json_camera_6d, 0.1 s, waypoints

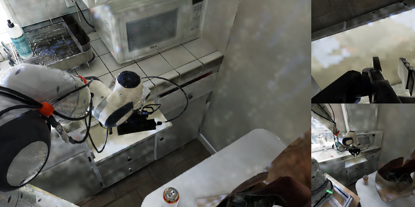R -101 87 1006, -8 47 88, -98 12 -15, 28. Camera 880, 0 -63 -78
{"arm": {"position": [-0.101, 0.087, 1.006], "rotation": [0.174, 0.877, -0.448, -0.982, 0.119, -0.148], "gripper": 0.028}}

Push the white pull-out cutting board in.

{"arm": {"position": [-0.073, 0.123, 1.002], "rotation": [0.296, 0.888, -0.352, -0.950, 0.236, -0.205], "gripper": 0.055}}
